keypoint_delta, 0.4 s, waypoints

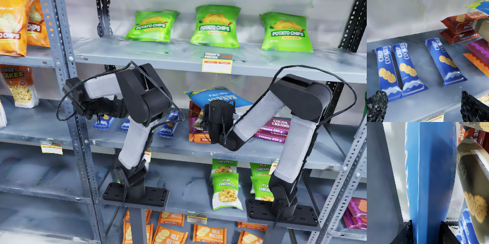R 115 431 863, -5 2 100, -1 100 -2, 22. L -210 420 848, 46 35 81, 87 -1 -49, 67. Camera 636, 2 50 87, 100 -3 0

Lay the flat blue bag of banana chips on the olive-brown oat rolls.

R506518496499522499501478501 L501500500504500497496500502
